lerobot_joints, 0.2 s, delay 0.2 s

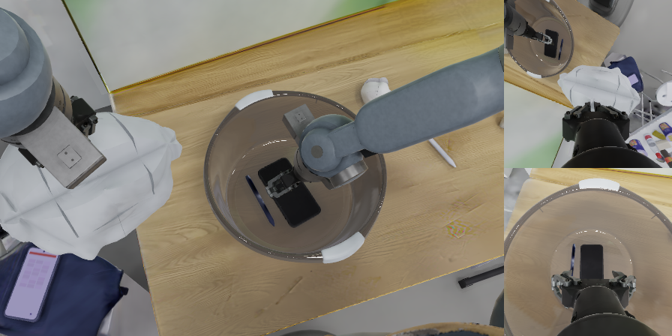R joints -121 -57 64 115 156 -10 39, 427 -154 85, 23 3 -97, 14 -99 0, 103. L joints 82 54 -71 -106 -25 -18 68, 469 182 410, 32 3 -95, -39 92 -10, 11. Camera 119 63 948, 39 -16 -91, -37 -93 0
{"right_j1.pos": -121.4, "right_j2.pos": -57.4, "right_j3.pos": 63.9, "right_j4.pos": 115.1, "right_j5.pos": 155.8, "right_j6.pos": -10.3, "right_j7.pos": 38.8, "right_grip.pos": 100, "left_j1.pos": 82.4, "left_j2.pos": 54.3, "left_j3.pos": -70.7, "left_j4.pos": -105.8, "left_j5.pos": -25.3, "left_j6.pos": -17.6, "left_j7.pos": 67.7, "left_grip.pos": 10}

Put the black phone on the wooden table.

{"right_j1.pos": -125.1, "right_j2.pos": -55.2, "right_j3.pos": 66.7, "right_j4.pos": 114.6, "right_j5.pos": 153.5, "right_j6.pos": -10.5, "right_j7.pos": 41.2, "right_grip.pos": 100, "left_j1.pos": 82.4, "left_j2.pos": 54.3, "left_j3.pos": -70.7, "left_j4.pos": -105.8, "left_j5.pos": -25.3, "left_j6.pos": -17.6, "left_j7.pos": 67.7, "left_grip.pos": 0}
